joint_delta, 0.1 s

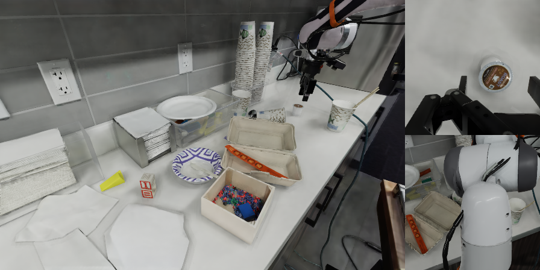R joints -32 26 -16 -102 10 128 -74, 456 -472 88, 2 1 -100, -36 93 0, 75. Camera 376 502 430, 46 -71 -54, -84 -55 0

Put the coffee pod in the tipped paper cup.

R490497511478513526463501
